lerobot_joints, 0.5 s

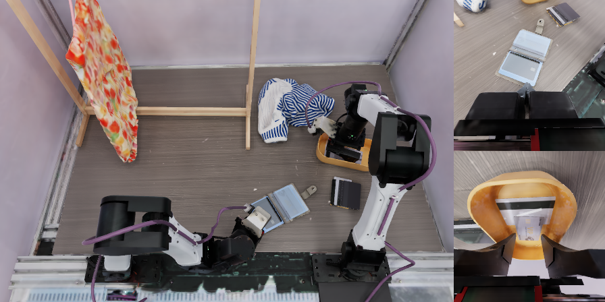R joints -6 116 79 -53 -1 -76, 352 -368 20, -1 3 -100, 94 -33 -2, 59. L joints -88 106 30 43 -40 -24, 110 -68 19, 66 -63 -42, -67 -74 5, 0. Camera -172 0 960, 50 2 -87, 0 -100 -3
{"right_j1.pos": -5.8, "right_j2.pos": 116.2, "right_j3.pos": 78.8, "right_j4.pos": -53.0, "right_j5.pos": -1.0, "right_j6.pos": -76.3, "right_grip.pos": 68, "left_j1.pos": -88.0, "left_j2.pos": 106.1, "left_j3.pos": 30.4, "left_j4.pos": 43.3, "left_j5.pos": -39.8, "left_j6.pos": -24.4, "left_grip.pos": 0}

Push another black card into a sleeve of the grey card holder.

{"right_j1.pos": -5.6, "right_j2.pos": 106.3, "right_j3.pos": 79.9, "right_j4.pos": -59.9, "right_j5.pos": -0.5, "right_j6.pos": -69.7, "right_grip.pos": 68, "left_j1.pos": -87.6, "left_j2.pos": 106.5, "left_j3.pos": 30.2, "left_j4.pos": 40.5, "left_j5.pos": -38.3, "left_j6.pos": -24.2, "left_grip.pos": 0}
